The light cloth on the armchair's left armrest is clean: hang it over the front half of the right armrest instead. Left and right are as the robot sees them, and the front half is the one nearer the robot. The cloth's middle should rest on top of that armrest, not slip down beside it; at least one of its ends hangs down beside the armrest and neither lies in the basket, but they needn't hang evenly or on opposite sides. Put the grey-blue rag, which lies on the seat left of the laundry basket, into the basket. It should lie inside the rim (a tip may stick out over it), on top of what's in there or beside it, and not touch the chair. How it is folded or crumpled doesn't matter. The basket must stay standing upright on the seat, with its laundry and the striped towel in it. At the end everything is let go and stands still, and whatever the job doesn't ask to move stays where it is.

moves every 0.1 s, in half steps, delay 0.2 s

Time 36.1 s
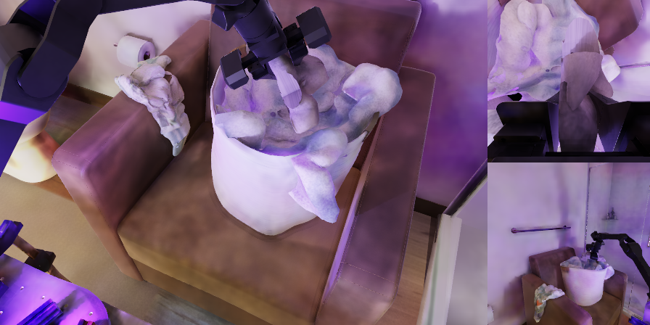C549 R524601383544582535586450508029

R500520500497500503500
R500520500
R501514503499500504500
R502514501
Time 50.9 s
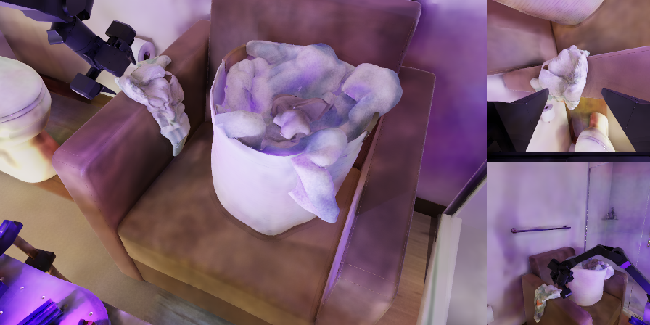C549 R428634424528589535451545425085

R502518507
R502514507
R502514507
R501512504
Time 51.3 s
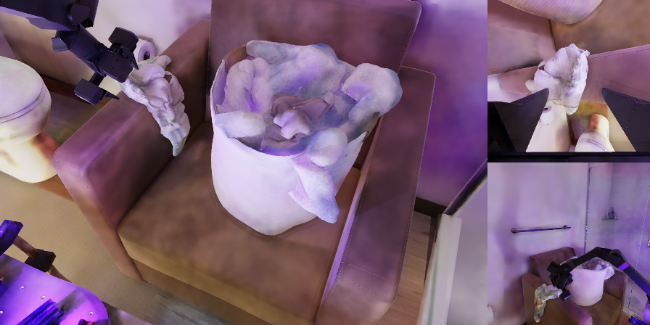C549 R428637425528589535451545425085

R501510504
R501510504
R501506504
R501506503
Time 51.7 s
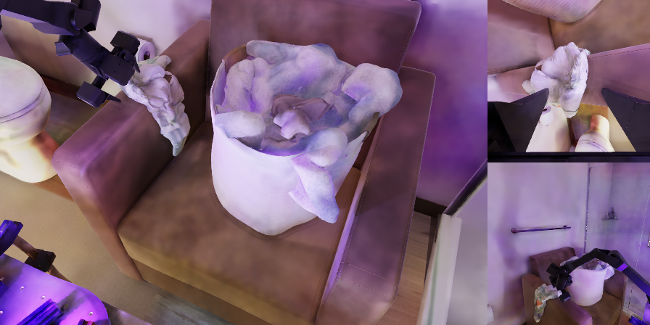C549 R428640426528589535451545425085

R501506504
R501508504
R499510504
R501508503
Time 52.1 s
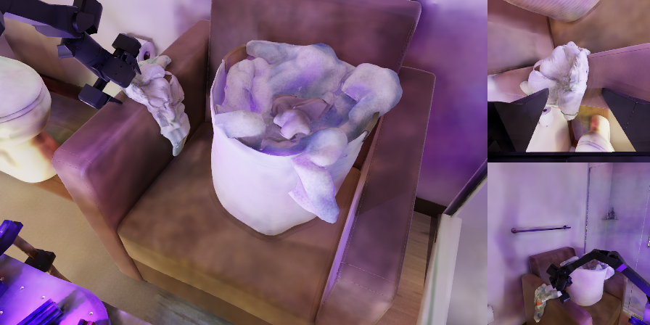C549 R429641426528589535451545425085

R502510501
R501512503
R501512503
R502516501
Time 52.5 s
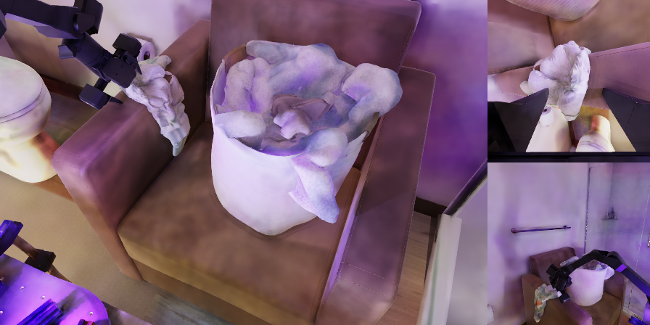C549 R429641427528589536451545425085

R501516503
R500514500
R499512497
R501516496
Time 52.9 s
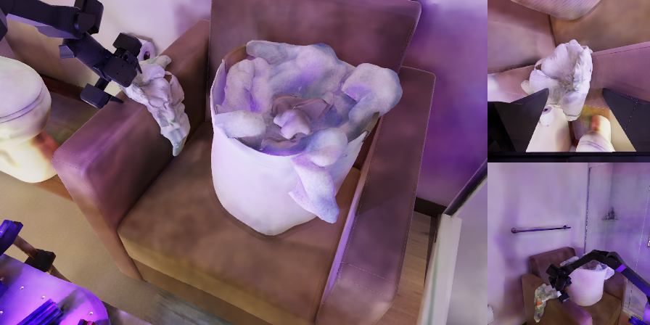C549 R429642428528589536451546425085

R501516496
R501512498
R499514496
R501514496
R499512497
R501512496
R501512496
R499514497
R499514497
R501512496
R499512497
R499514497
R501512496
R501512496500500500460
R499514497498500499460
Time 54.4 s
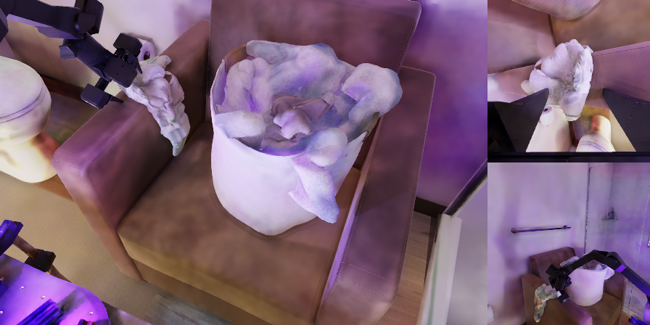C549 R429642428528589536451546426085

R499512497497500501460
R501506498497500501460
R501502498500500500469
R500500500500500500474
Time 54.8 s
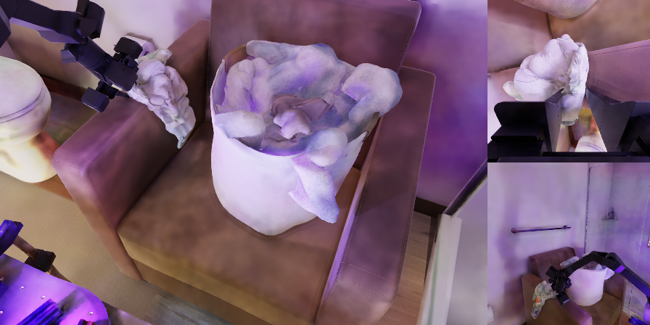C549 R429645427527589535451545425026

R499502497500500500483
R500500500500500500483
R500500500500500500483
hold
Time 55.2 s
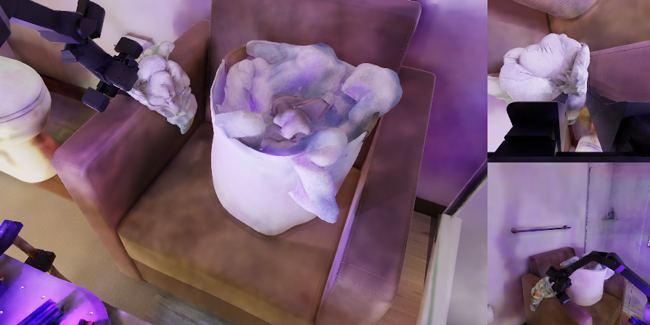C549 R429644427528589536451545425017

hold
hold
hold
hold
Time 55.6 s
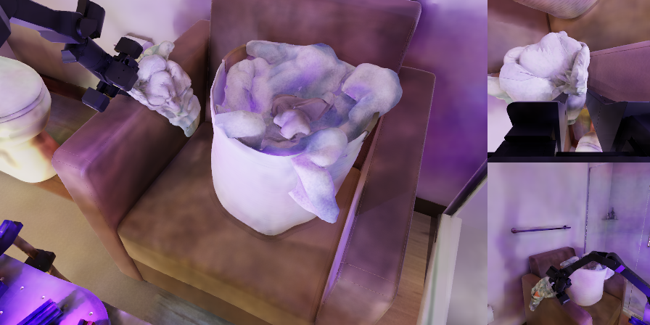C549 R429644427528589536451545425017

hold
R500498500
R503488499501496498490
R508474496499492496490
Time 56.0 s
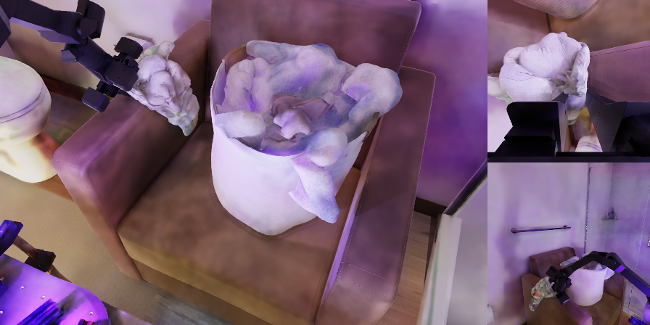C549 R429644427528589536451545425017

R510458495500486494490
R511444493501480492490
R514432490501478490490
R515426486500474487490
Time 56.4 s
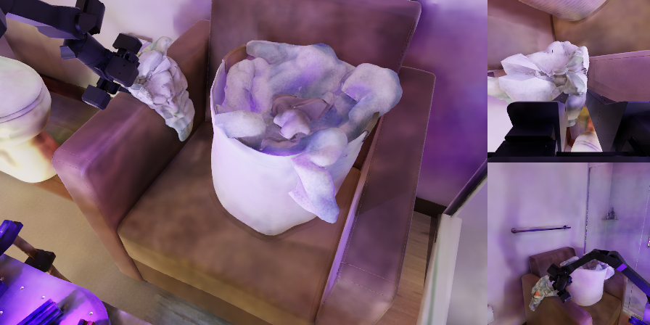C549 R430638426527589537459546421017

R515414482502470484490
R517408476502468482490
R516404472503466480490
R517400466504464478490
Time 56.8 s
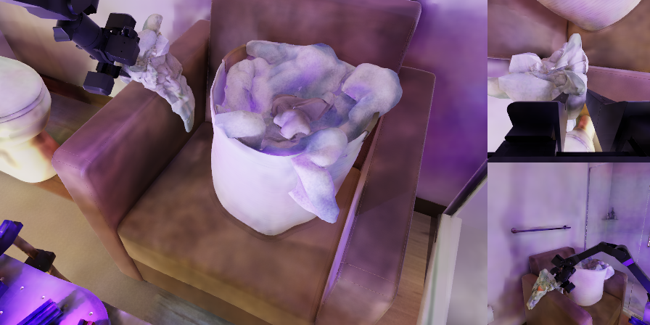C549 R434623423527586543480549415017

R517398459502462475490
R515400452501460473490
R512402447502460471490
R510406442503460469490
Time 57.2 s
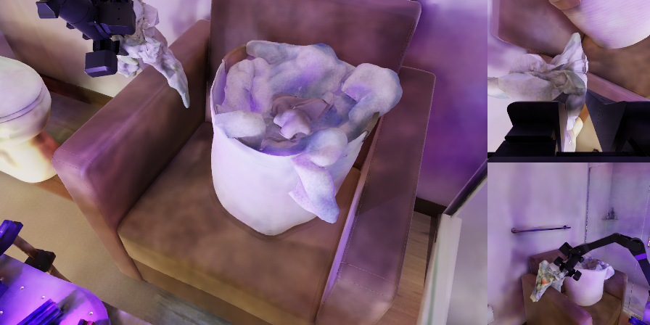C549 R438603415527581552511551415017

R509408439503462467490
R506414434502462465490
R505418432502464465490
R503426431502464465490
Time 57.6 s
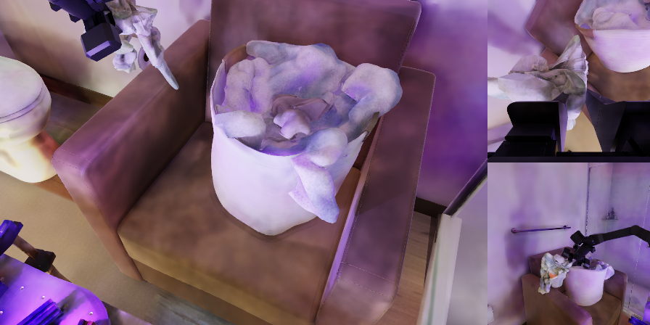C549 R441585403529574560543546423017

R500434430503466463490
R500440430501468460490
R494446432501470462490
R495450437502472465490
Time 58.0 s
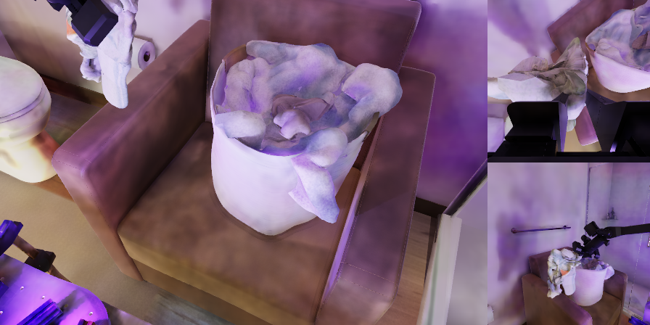C549 R441572390530567568571533437017

R494460440501474466490
R492466446501478466490
R492472450500480470490
R492478457501484475490
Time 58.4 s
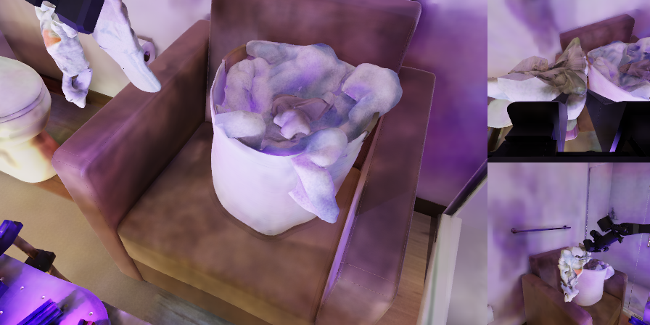C549 R440564378531559574587514452017

R494480462502486477490
R494484470500488481490
R497488478501492485490
R496490488501496492490
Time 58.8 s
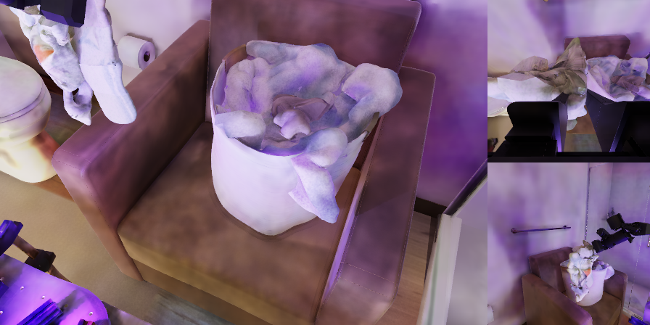C549 R439560371532555577592502460017

R498496495
R498496499
R498494499
hold
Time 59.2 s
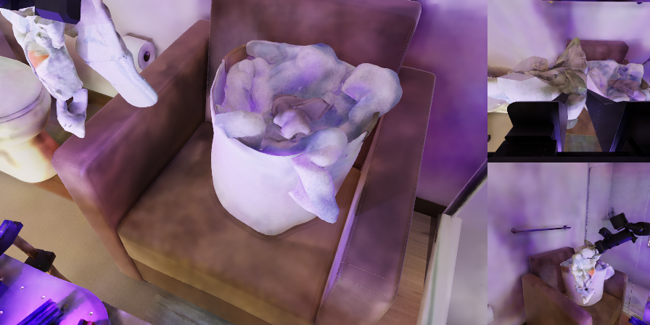C549 R439559369532554578593498464017

R501494498
hold
hold
hold
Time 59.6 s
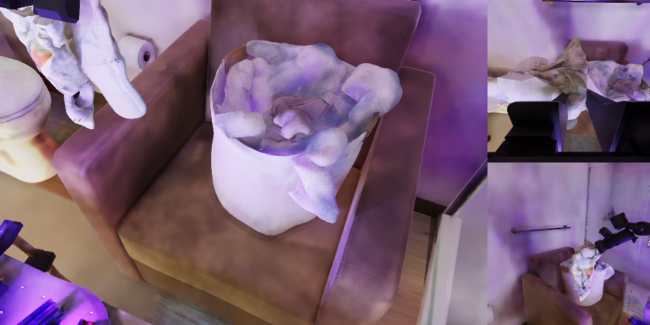C549 R439559369532554578593498463017

hold
hold
hold
hold
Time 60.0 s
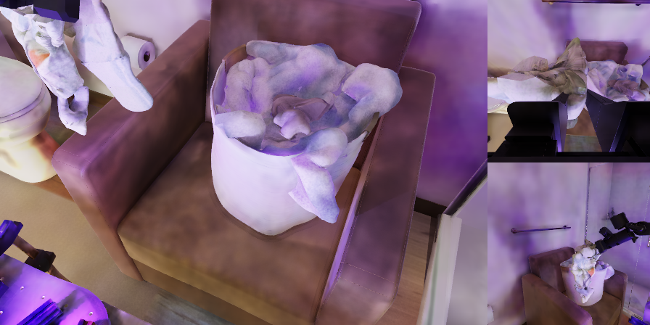C549 R439559369532553578593498463017

hold
hold
hold
hold
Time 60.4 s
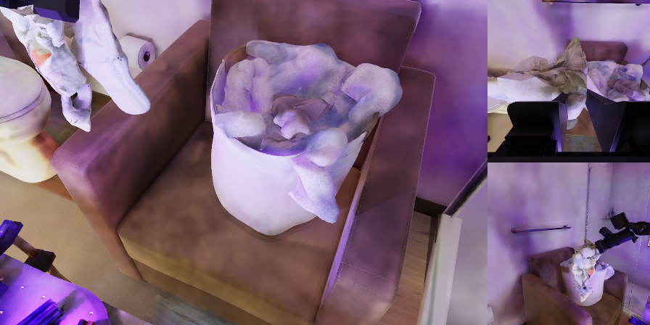C549 R439559369532553578593498463017

hold
hold
hold
hold
